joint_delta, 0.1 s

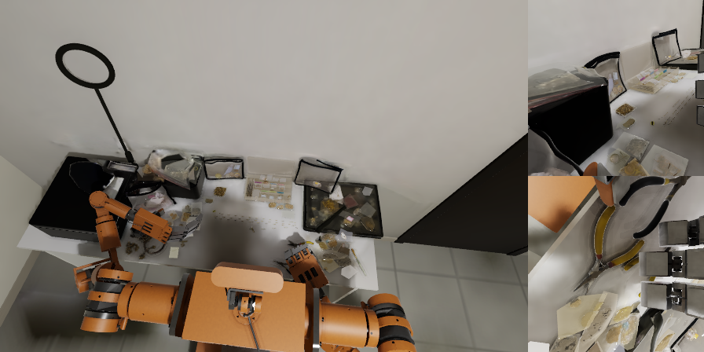R joints 66 -61 -128 -115 -137 20 121, 242 -188 39, 10 -18 -98, -94 31 -16, 41, tips -130 -51 134, -157 -111 118, -115 -125 123, -94 -152 115. L joints -97 -54 -118 86 -106 -135 -21, 413 424 151, 94 1 -34, 12 -94 33, 121, tips -132 38 143, -217 178 106, -192 209 104, -161 233 93. Camera -89 -36 1356, 53 4 -85, 10 -99 2

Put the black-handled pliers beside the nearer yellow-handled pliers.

R512538500495508509522499t500501501i500500500m500500499r499499500 L497498502502500501496500i500500500m501500501r500500500
